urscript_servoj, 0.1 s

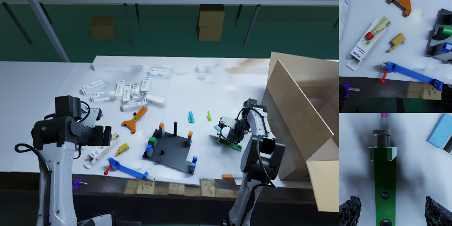R joints -15 126 107 -66 -12 -81, 440 -306 76, 12 19 -97, 92 -40 4, 64. L joints 13 76 98 -84 6 11, 271 279 310, 46 0 -89, 2 -100 1, 94. Camera -53 -8 872, 62 3 -78, 4 -100 -1
servoj([-0.2564, 2.1992, 1.8600, -1.1551, -0.2132, -1.4171]) # right
rq_move(81) # right
servoj([0.2297, 1.3328, 1.7048, -1.4671, 0.1055, 0.1845]) # left
rq_move(0) # left

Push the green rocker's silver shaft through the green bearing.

servoj([-0.2566, 2.2144, 1.8604, -1.1792, -0.2482, -1.4228]) # right
rq_move(82) # right
